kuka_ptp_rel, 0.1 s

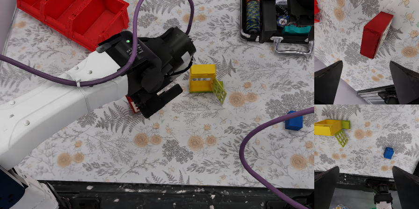R joints 15 105 124 -91 -1 12, 330 -210 261, 31 8 -95, 6 -100 -7, 90. L joints -48 101 87 -65 -24 7, 276 107 137, 42 14 -90, -70 -57 -42, 84. Camera 7 -2 705, 37 8 -92, 2 -100 -8

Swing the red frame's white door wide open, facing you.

R: GRIP(90.9)
L: PTP_REL {A1 0.76, A2 0.29, A3 0.72, A4 -0.56, A5 0.64, A6 -3.41}
L: GRIP(83.6)
